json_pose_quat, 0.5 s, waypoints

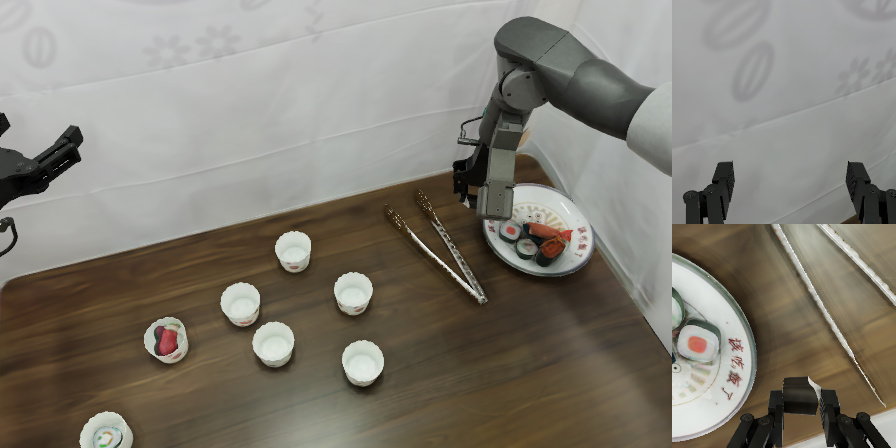R 536 -324 100, 2 4 -100, 46 89 5, 24. L 574 212 416, 82 -56 -14, -56 -83 0, 72. Camera 123 74 801, 52 -20 -83, -36 -93 0
{"right": {"position": [0.536, -0.324, 0.100], "rotation": [0.007, 0.236, 0.972, 0.024], "gripper": 0.024}, "left": {"position": [0.574, 0.212, 0.416], "rotation": [0.194, 0.722, -0.221, 0.627], "gripper": 0.072}}

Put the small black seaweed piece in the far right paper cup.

{"right": {"position": [0.578, -0.123, 0.092], "rotation": [0.027, 0.360, 0.930, 0.067], "gripper": 0.009}, "left": {"position": [0.574, 0.211, 0.416]}}
